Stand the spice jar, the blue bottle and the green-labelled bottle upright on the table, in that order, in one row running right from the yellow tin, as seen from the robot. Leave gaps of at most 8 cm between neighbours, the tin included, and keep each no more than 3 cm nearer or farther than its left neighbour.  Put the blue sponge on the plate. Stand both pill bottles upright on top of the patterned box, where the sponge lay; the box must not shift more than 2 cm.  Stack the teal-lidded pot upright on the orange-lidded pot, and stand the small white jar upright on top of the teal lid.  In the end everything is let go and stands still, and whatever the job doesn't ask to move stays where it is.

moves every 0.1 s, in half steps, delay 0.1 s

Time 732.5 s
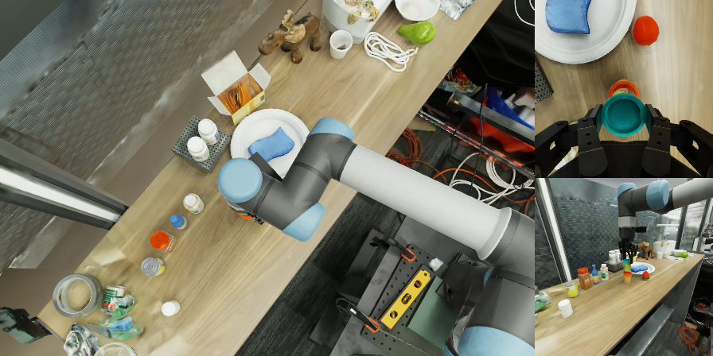C578 R488757289499600500567501426047

R500504498
R500504500
R500504500
R498504500
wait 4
R500508500
R500514500
R500518500
R500518500
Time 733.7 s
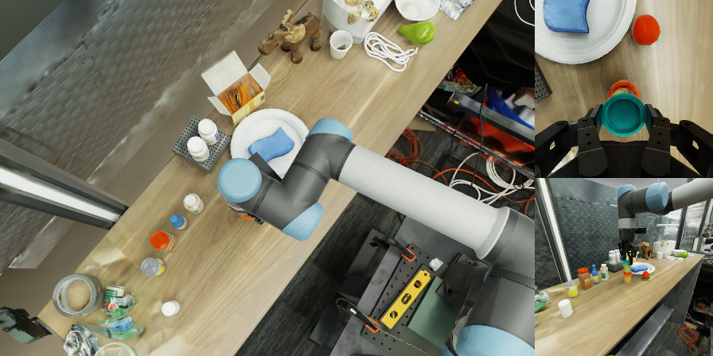C578 R488759289500600500567500426047

R502514498
R502512498
R502510498
R500506500500500500529
R500504500500500498529
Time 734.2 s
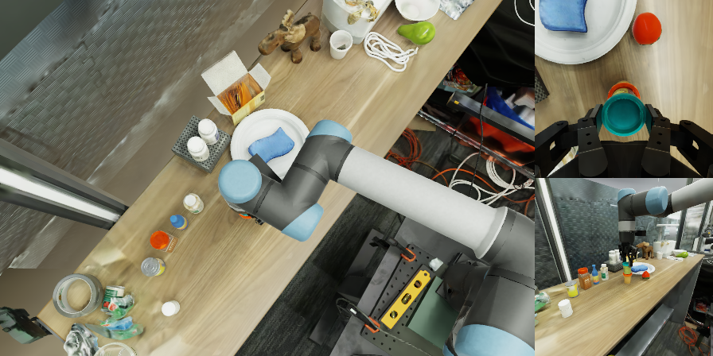C578 R488761289500600500567500426047

R500504500500500498529
R500502500500500500522
R502502500500500500510
hold
hold
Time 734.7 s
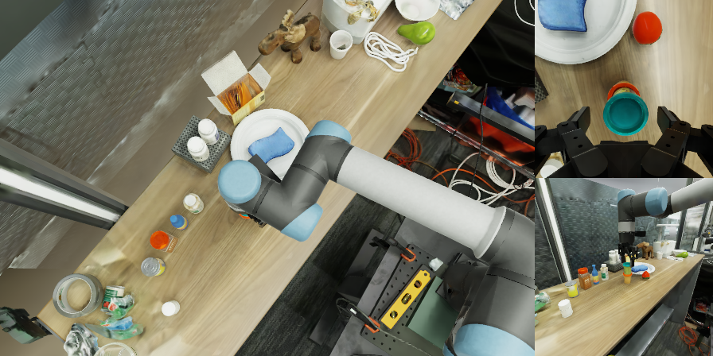C578 R488762289500600500567500426076

hold
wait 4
R500488500
R500476500
R500466500
R500470500
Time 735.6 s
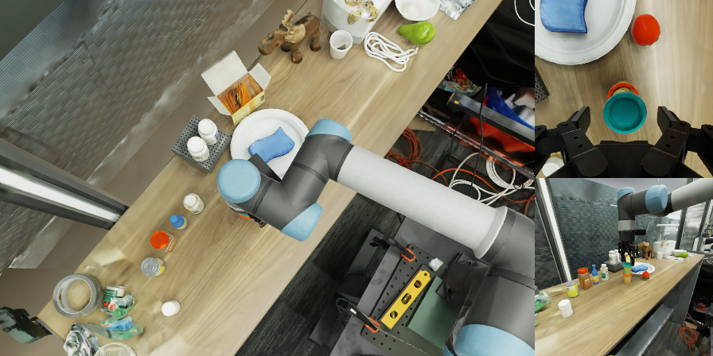C578 R488759289500600500567500426076

R500480500
R500490500
R500496500
R500496500
R500496500
hold
